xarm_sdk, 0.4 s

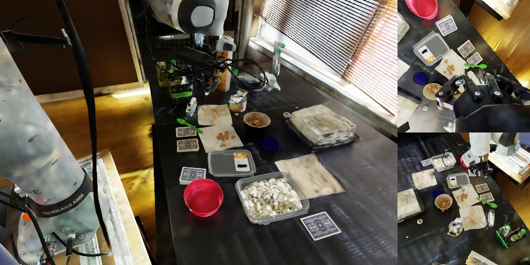R 477 125 215, -13 8 -99, -42 90 13, 40. Camera 143 -413 572, 40 65 -65, 84 -54 -2
arm.set_servo_cartesian([477.1, 125.4, 214.7, 172.5, -4.4, -154.5])
arm.set_gripper_position(387)

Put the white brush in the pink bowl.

arm.set_servo_cartesian([524.9, 256.7, 160.8, 179.2, -0.6, -139.0])
